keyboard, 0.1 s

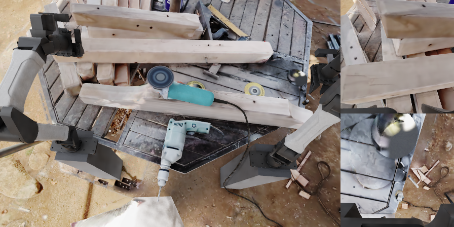R 670 805 468, 3 100 5, 100 -2 -9, 44. L -394 687 584, 4 67 74, 100 1 -6, 74. Camera 901, 1 91 41, 100 -1 0

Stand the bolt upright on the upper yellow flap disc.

R> x1
